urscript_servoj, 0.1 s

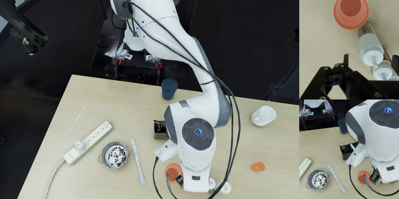R joints 16 48 8 -72 0 133 -25, 743 314 181, 16 16 -97, -70 71 0, 72. Camera 817 164 893, -46 -5 -89, -11 99 0
servoj([0.2771, 0.8459, 0.1421, -1.2570, -0.0068, 2.3194, -0.4401])
rq_move(46)

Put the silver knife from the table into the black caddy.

servoj([0.2504, 0.7809, 0.1033, -1.3494, 0.0082, 2.2852, -0.4032])
